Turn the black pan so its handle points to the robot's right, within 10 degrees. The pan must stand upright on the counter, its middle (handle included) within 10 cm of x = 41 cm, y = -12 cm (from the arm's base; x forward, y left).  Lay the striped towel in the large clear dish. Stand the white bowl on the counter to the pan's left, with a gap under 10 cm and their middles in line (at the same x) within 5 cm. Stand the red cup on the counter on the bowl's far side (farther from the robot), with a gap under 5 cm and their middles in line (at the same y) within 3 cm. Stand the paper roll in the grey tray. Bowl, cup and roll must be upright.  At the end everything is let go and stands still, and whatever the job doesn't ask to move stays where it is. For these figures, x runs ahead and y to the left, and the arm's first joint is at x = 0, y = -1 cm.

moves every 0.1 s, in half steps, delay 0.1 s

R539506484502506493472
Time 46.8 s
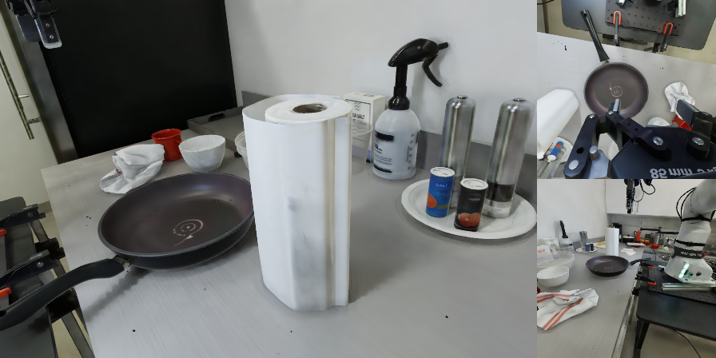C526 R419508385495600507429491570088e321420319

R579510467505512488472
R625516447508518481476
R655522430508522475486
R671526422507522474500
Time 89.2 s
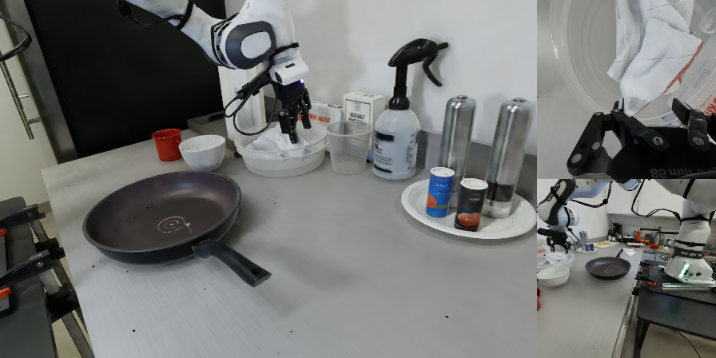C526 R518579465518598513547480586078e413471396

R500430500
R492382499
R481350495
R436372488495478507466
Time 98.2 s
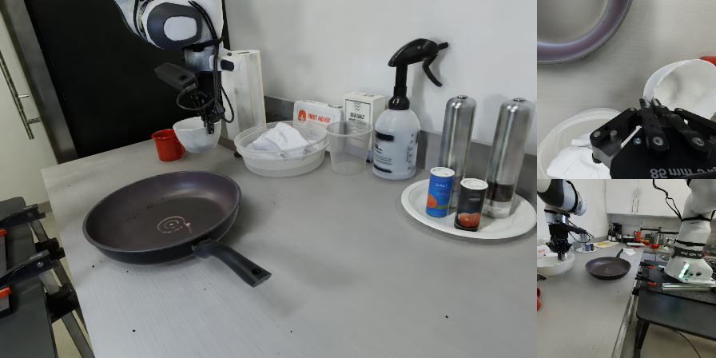C526 R456571466486598514437480575005e400438385

R387500450500482500495
R355492430500476500495
R336484417499474498495
R329476408499472498495
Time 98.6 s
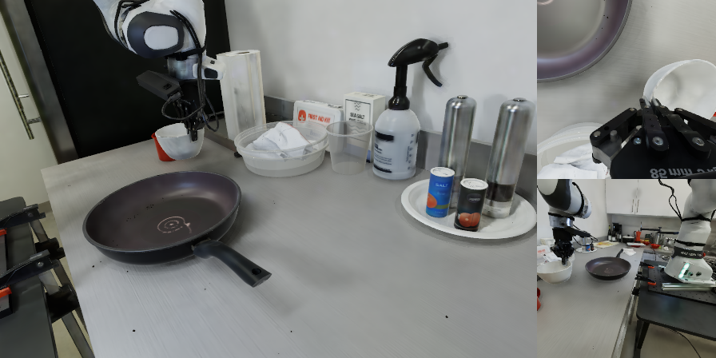C526 R439574462483598513430478568005e396433382

R342494407497476497495
R358514412499478496495
R409540433499486496495
R450558455499492496495
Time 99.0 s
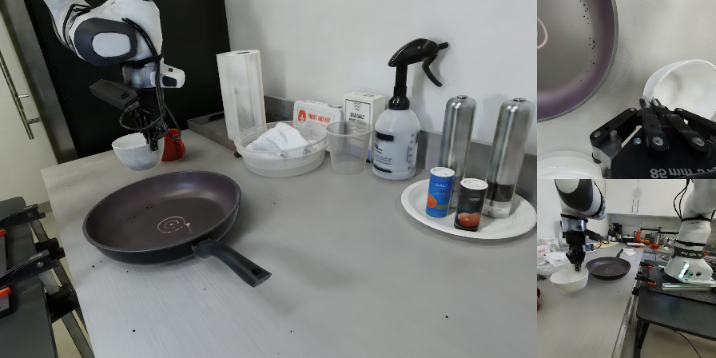C526 R417576451482598511422479559005e390427379

R485556476
R499552493
R506536501
R508522501
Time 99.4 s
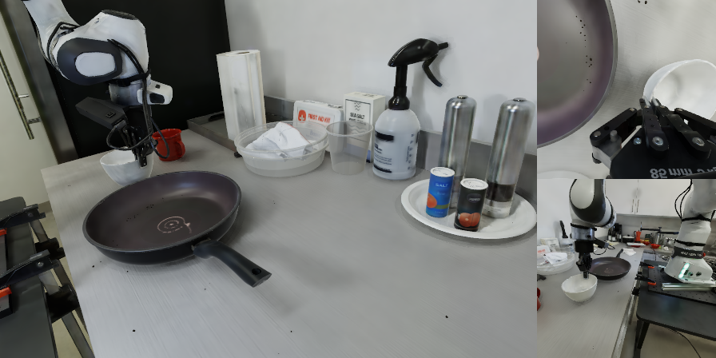C526 R414584448482598511422479559005e391428381

R511510504
R511502507
R511500507499498498539
R511502507499498498539
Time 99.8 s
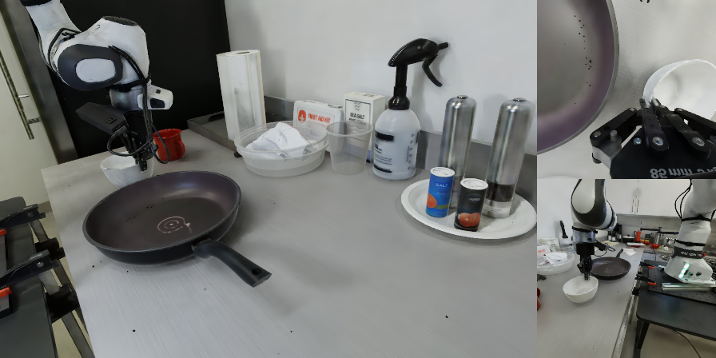C526 R414585448482598511422479559008e392429381

R508502504499498498537
R502506499497498500527
R496506495497498500517
R496506495498498501508
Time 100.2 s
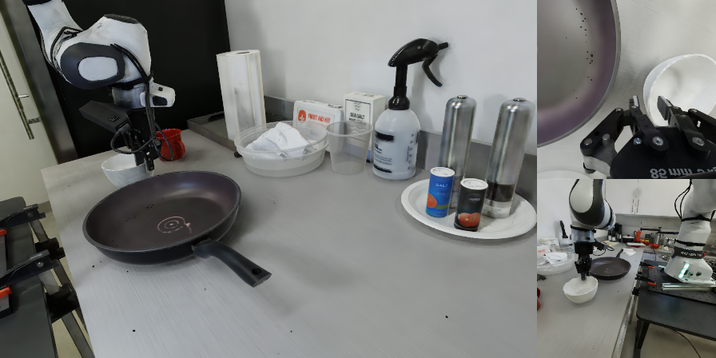C526 R415584449483598511421480558045e392429382

R496506495
R499506496
R499504496
hold
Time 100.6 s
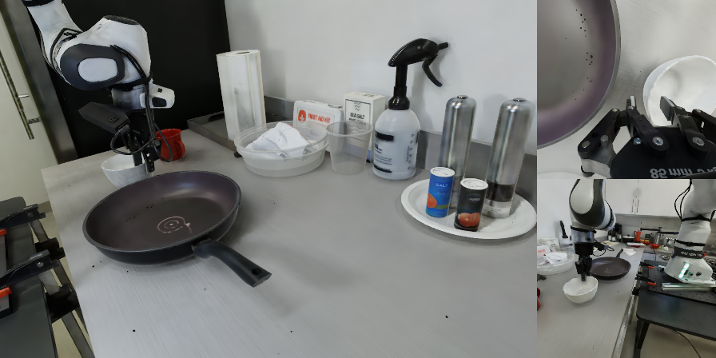C526 R415585448483598511421480558044e392430382

hold
hold
hold
hold
hold
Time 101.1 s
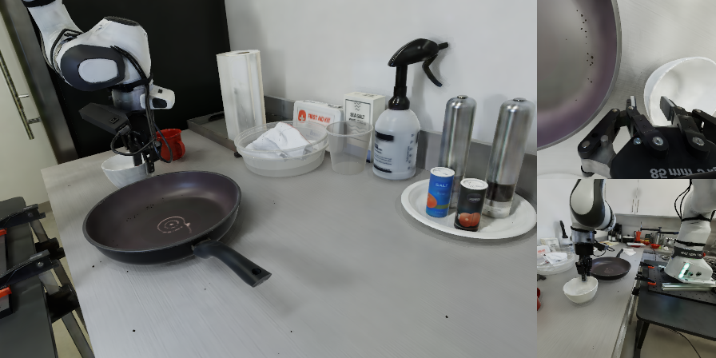C526 R415585448483598511421480558044e392430382

hold
R497498503
R497498503
R497498503
hold
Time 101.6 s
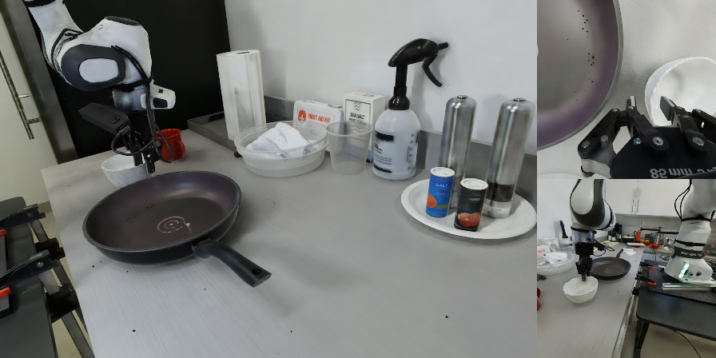C526 R415585448483598511421480558044e392430382

hold
hold
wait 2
R505468496
R509438492
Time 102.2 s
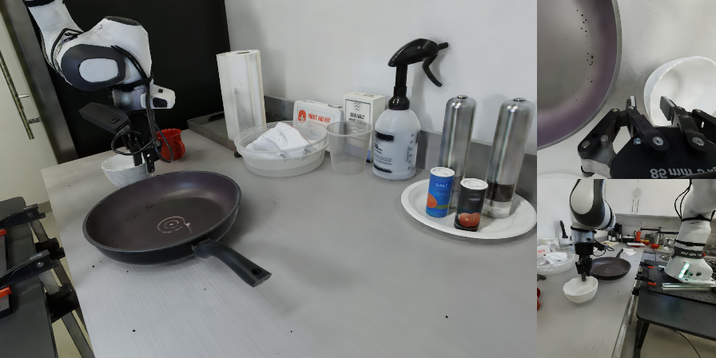C526 R415585448482598511421479558044e391429381

R513402515497500497492
R510378538496500495492
R496400586494500489495
R479434623491502486500
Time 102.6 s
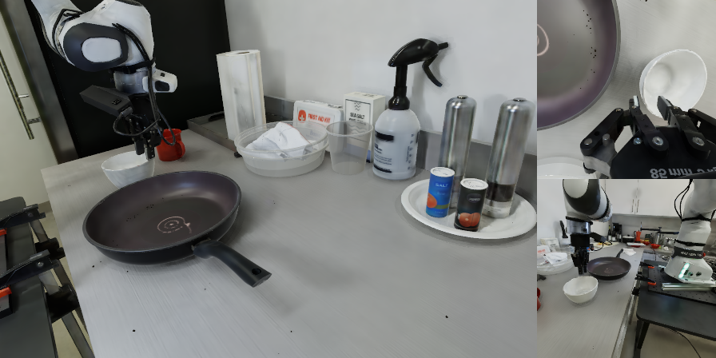C526 R418572453483598510420481557036e387425380

R467474649489504483500
R464500658487504485500
R474516664487504485500
R483524666487504485500
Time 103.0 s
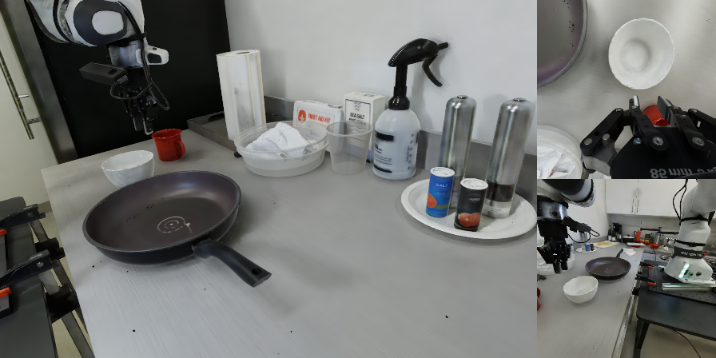C526 R411566475491599505418490557036e382427387

R488526668487506485500
R489526669487506485500
R490526658487506485500
R491524644490504485500
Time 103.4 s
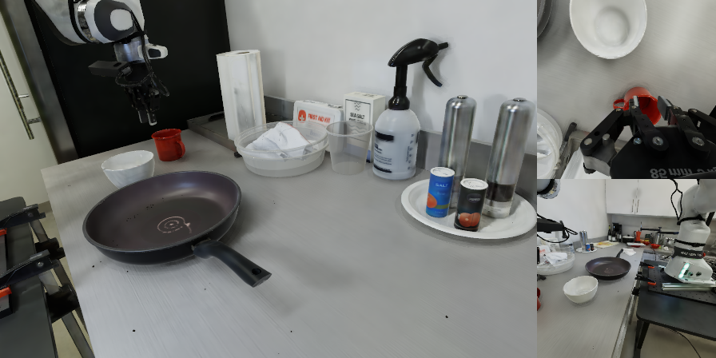C526 R408567497497600499418498558036e380437400

R497522601493504488500
R502520563496504493500
R507516533498504494500
R508510516
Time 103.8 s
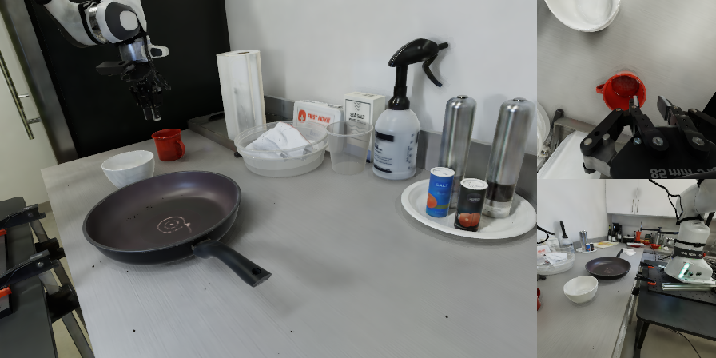C526 R407569508500600497419502558036e379445408

R503506510
R498504510
R494506508
R494506505
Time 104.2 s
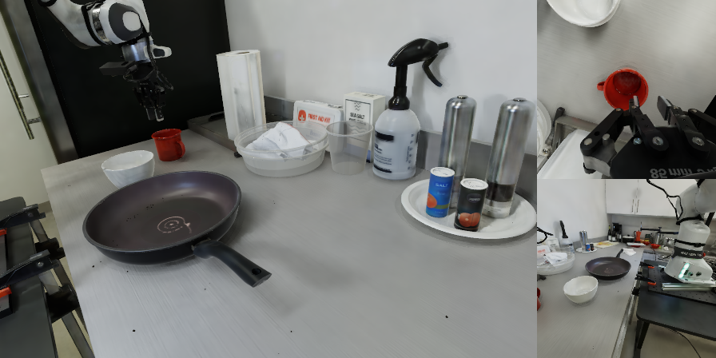C526 R408569509502600496419504559036e378447410

R497504503
hold
hold
hold
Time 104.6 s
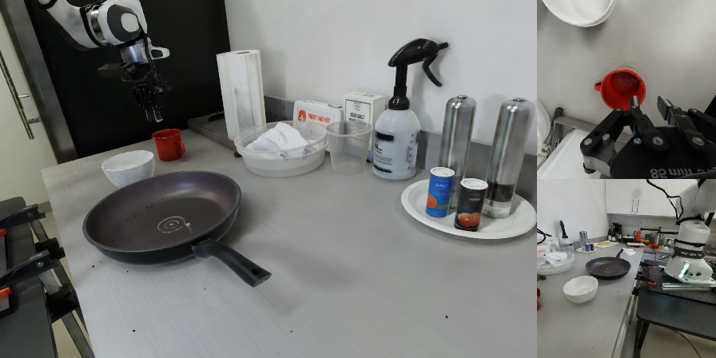C526 R407570510503600496420505559036e377447410

hold
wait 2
R494522499
R490546500
R490562500
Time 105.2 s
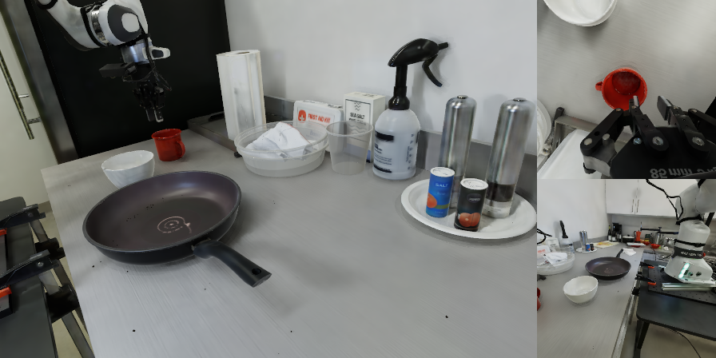C526 R407571509503600495420505559036e378448411

R493570504
R498570510
R500566513
R501546514506500498500
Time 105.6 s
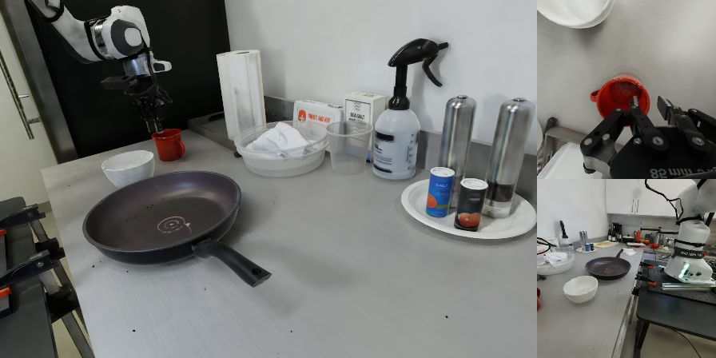C526 R406581507502600493419505559036e378452413

R504526515506500498500
R504510515506500498500
R504502515506500498500
R503500513506500498464
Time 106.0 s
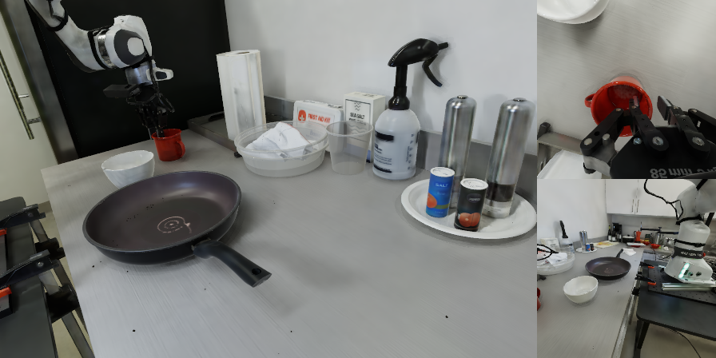C526 R406584508502600494419505559036e379455414

R502502512506500498464
R501502507504500499468
R500504503503500500478
R498502501502500499488
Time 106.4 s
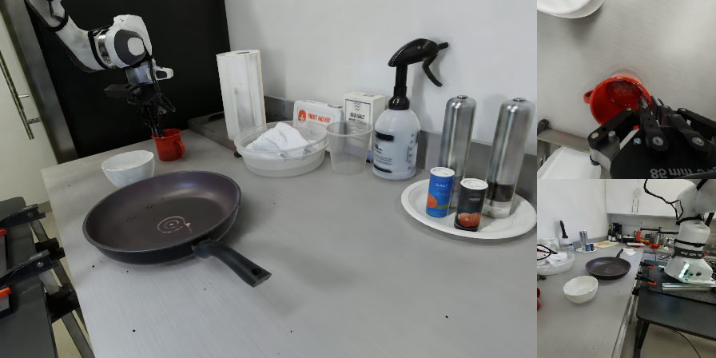C526 R407584509502600496419504559005e379455414

R497502500500500500495
R499502498500500500495
R499502498500500500495
hold
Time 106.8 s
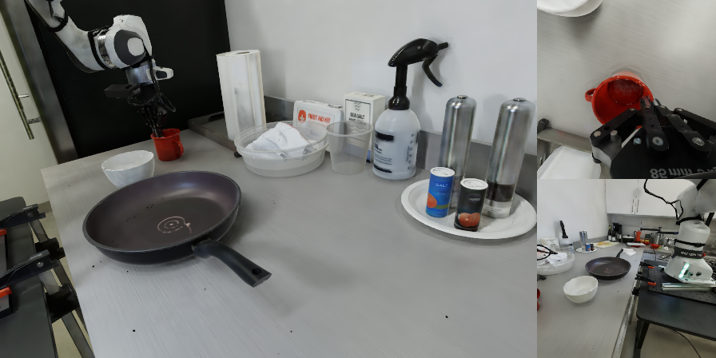C526 R407584510503600496419504559005e379454414

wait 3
R497482497
R496462495
R496438495
R498416494
R498422491
R496438483
R491458476495500504496
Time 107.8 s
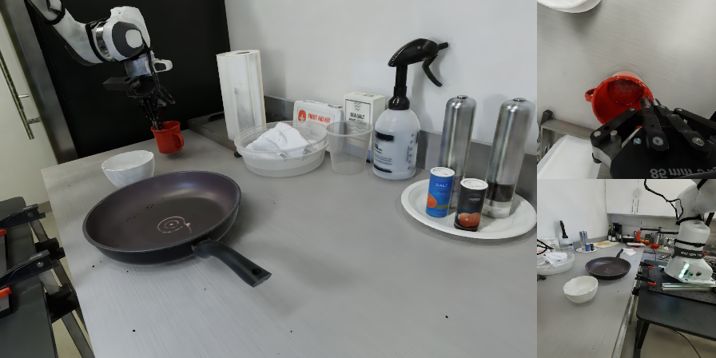C526 R407577512504600499419504559005e378452413

R490472475494500505496
R490476475494500505495
R492476478495500504496
R493476482
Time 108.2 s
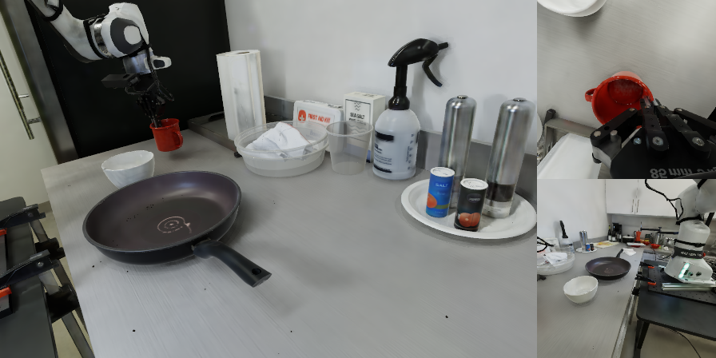C526 R407576510504600498419505559005e378450412

R494480487
R495488491
R495496497
R496502501
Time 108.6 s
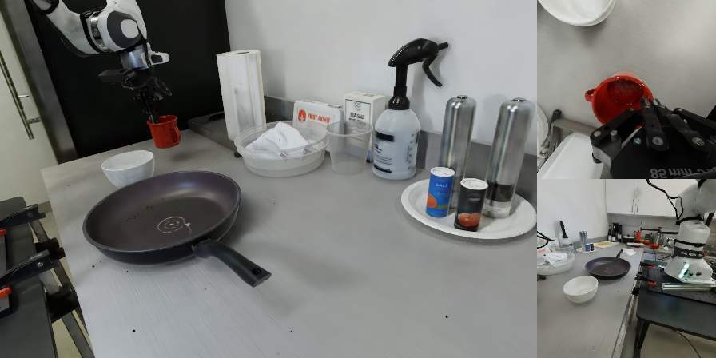C526 R407573508503600496419505559005e377448411

R498506504
R499506506
R502504506
R502504506
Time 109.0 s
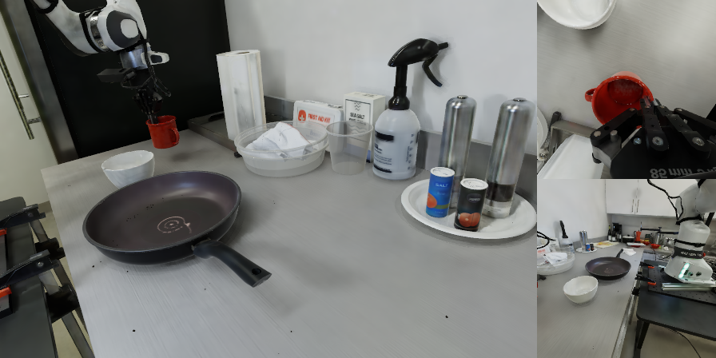C526 R406573508502600496419504559005e378447410

R502504506
R502504506
R501504507
R501504507
R502504506
R502504506
R502502506
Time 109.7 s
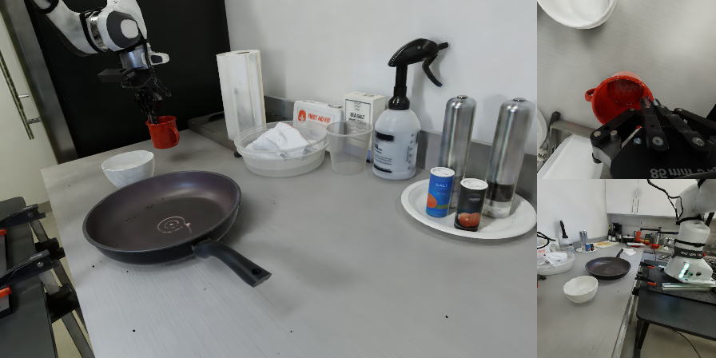C526 R406574508502600496419504559005e378448410

R502502506
R504500507
R502500506
R501500504
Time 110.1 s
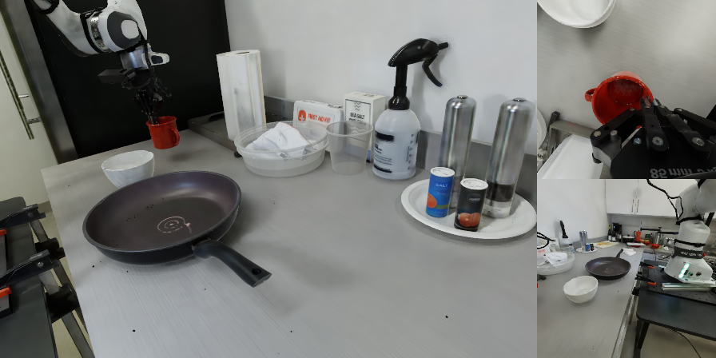C526 R406574508502600496419504559005e378448411

hold
hold
hold
R514500470500498500496
R529500440500496500496
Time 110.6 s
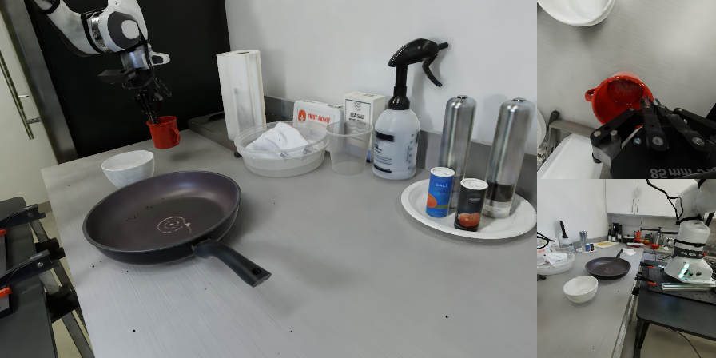C526 R406574509502600496419504558005e379448410

R547498397500492500496
R560494358500488500496
R560494343499488498496
R552498339499488498496
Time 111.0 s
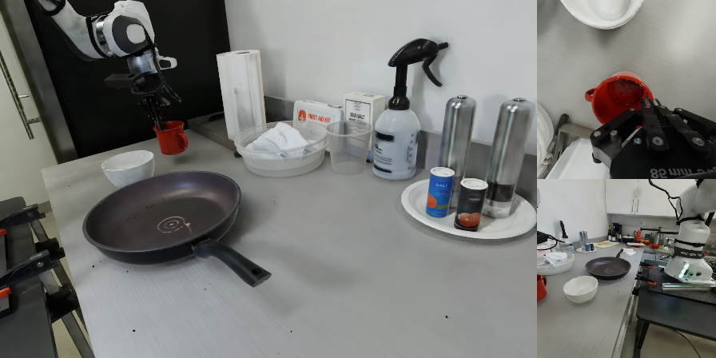C526 R416577496501600497417503555005e382445406

R526514378499490498496
R505532418500494497496
R490536454
R486536473
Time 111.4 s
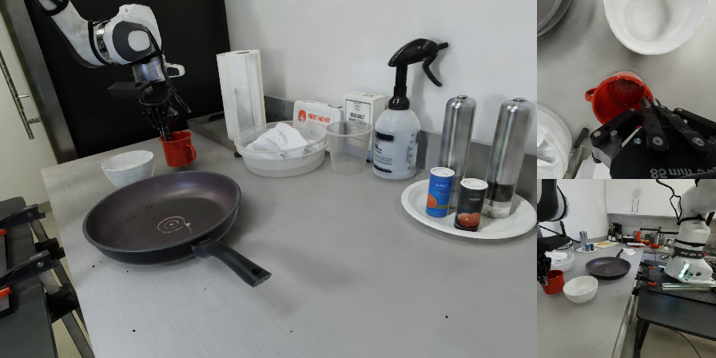C526 R420581483500600497415502553005e385441401

R490524482499496496496
R497512487498496494496
R500504487498496494496
R501502486498496494496
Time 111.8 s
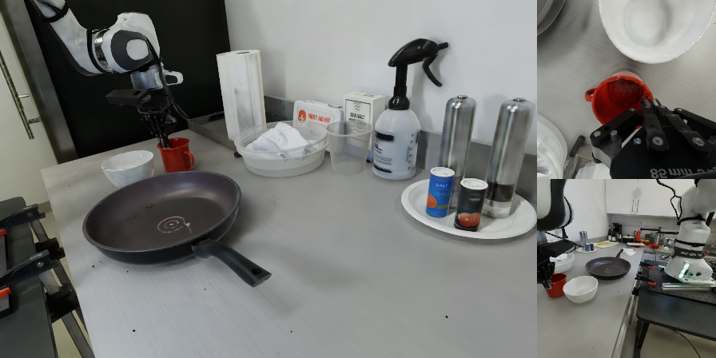C526 R419584483500600497415502552005e385442402

R501502486498496494496
R501502486498496494496
R500502487499498496532
R501500489499500496532
R501500489499500498529
R501496492499502498519
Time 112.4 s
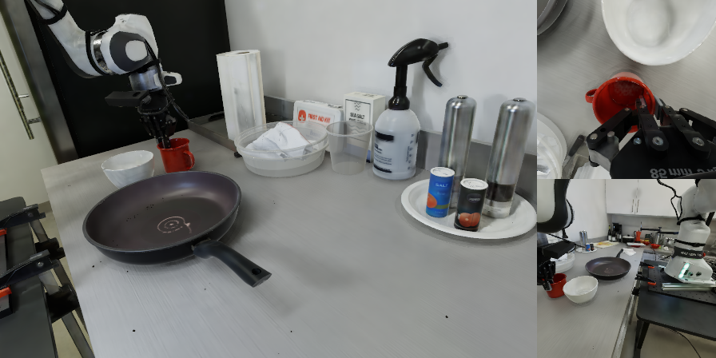C526 R419585481502600496414504551026e385442402

R500492497500502500510
R500492500
R498492501
R497494500
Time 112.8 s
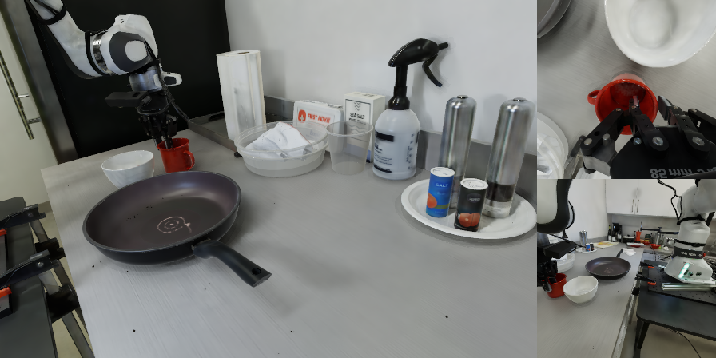C526 R420584481503600497414504551036e384441402

hold
hold
hold
hold
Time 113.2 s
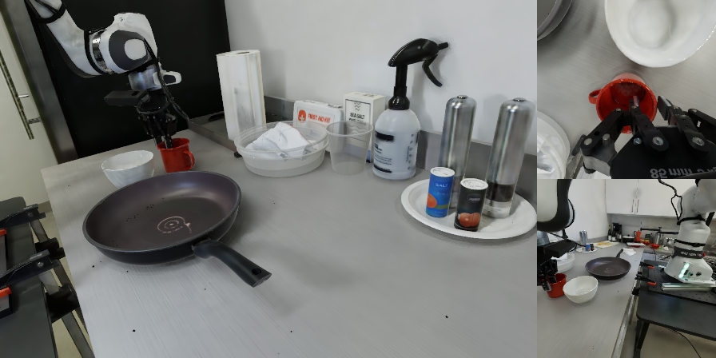C526 R419584481503600497414504551036e384440401

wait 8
R500466500
R500432500
R494382489500500500540
R487346477498500501540
R474328452498500501540
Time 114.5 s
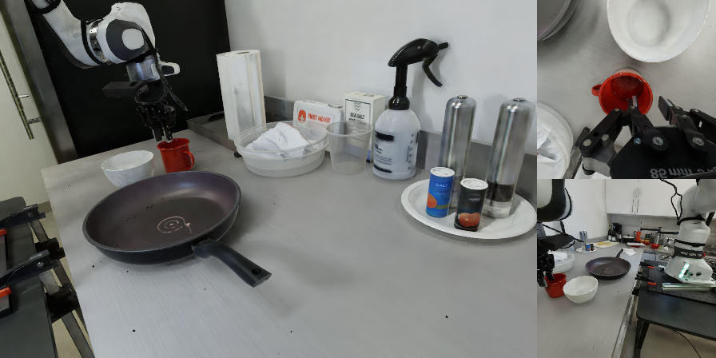C526 R420573482504600497414505551049e381435397

R461326431498500501539
R456350425498502504529
R455374423499500506520
R464422444499500506511
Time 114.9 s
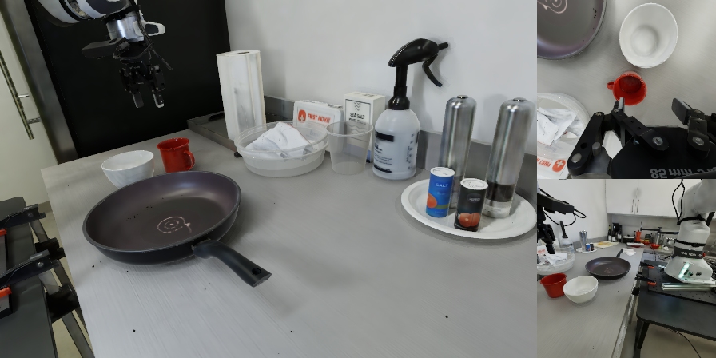C526 R416549475505600496415506552087e374423385

R475462463501498507500
R482490481501498507500
R488504492501498507500
R492504499501498507500
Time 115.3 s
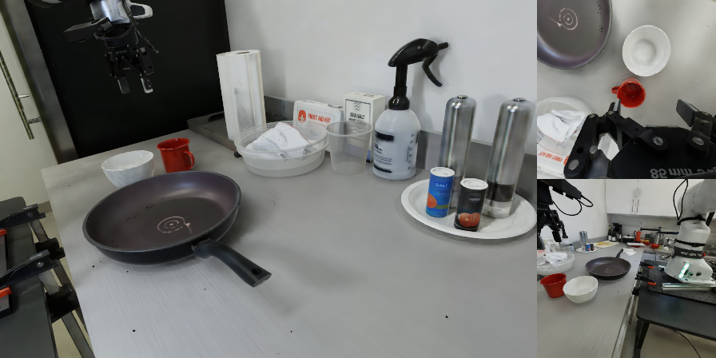C526 R414544470505600496415507552088e370418378

R493500504502498506500
R495498504
R498498504
hold
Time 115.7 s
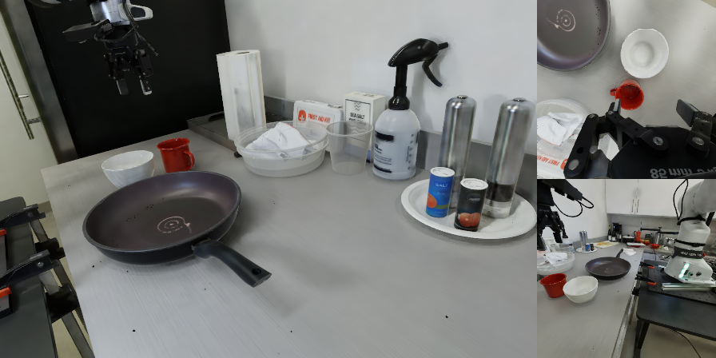C526 R413544470503600496415504552088e370418378

hold
hold
hold
hold
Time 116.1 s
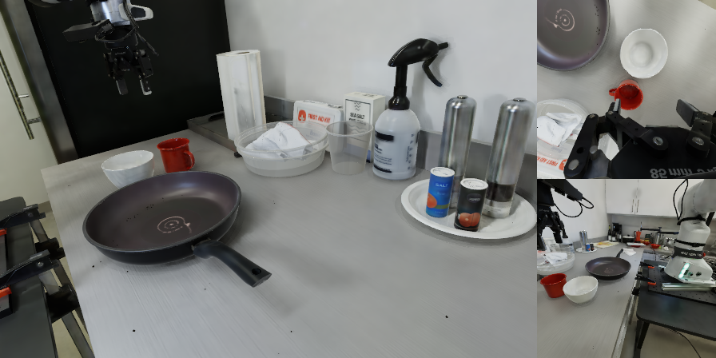C526 R413544470502600496414504552088e370418378

hold
hold
hold
hold
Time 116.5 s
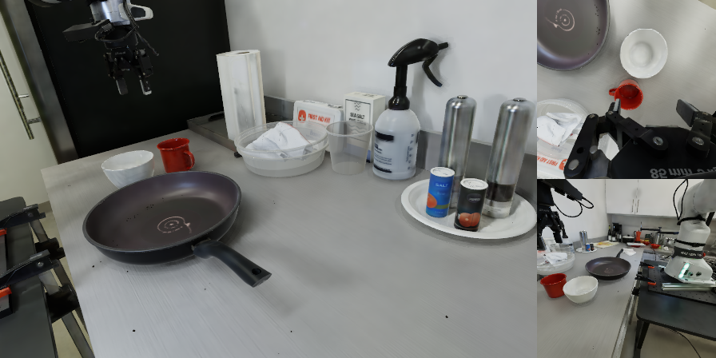C526 R413544470503600497414504552088e370418378

hold
hold
hold
hold
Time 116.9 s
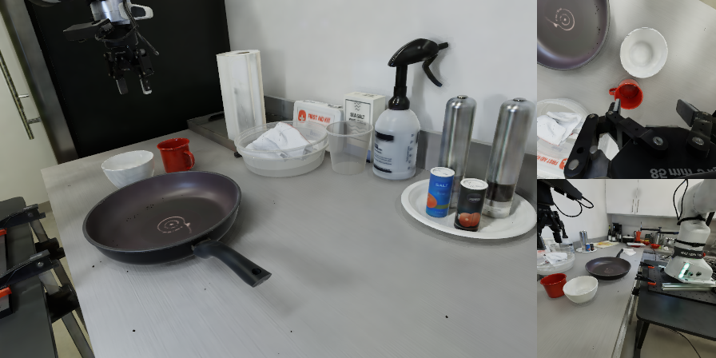C526 R413544470503600497414504552088e370418378

hold
hold
hold
